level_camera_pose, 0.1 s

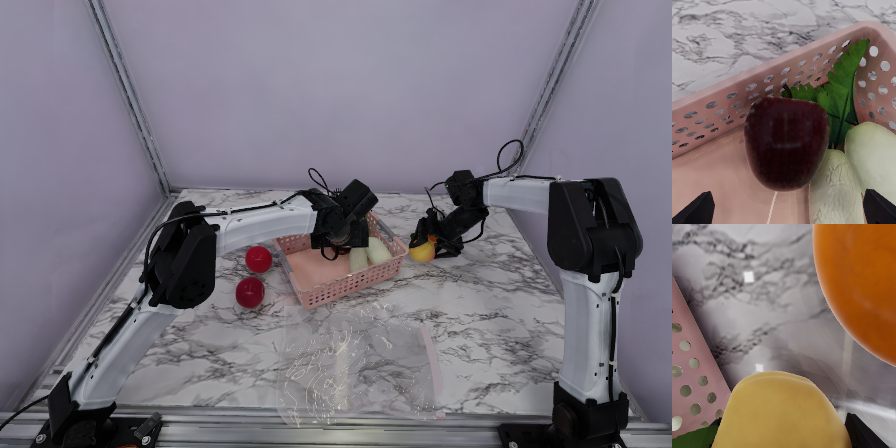R 245 603 610, -47 87 14, 88 48 -4, 70. L 24 559 605, 9 76 64, 99 -10 -3, 90. Camera 648, 1 65 76, 100 -2 0
R561651402453587514588548496070 L506640401509576564599490497090

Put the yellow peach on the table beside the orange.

R562651403453587516588548495066 L506637401507575566600491499090
